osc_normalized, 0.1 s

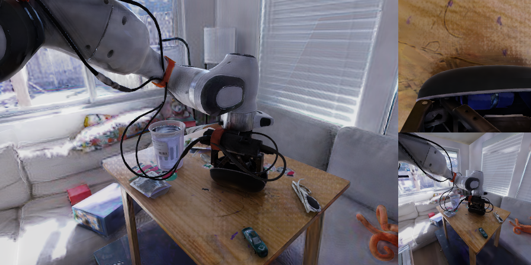R 608 -105 16, 0 0 -100, -29 96 1, 79. Camera 125 -460 415, 64 66 -38, 71 -70 -2

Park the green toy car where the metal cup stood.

[-0.001, 0.000, 0.002, 0.000, 0.000, 0.000, -0.79]
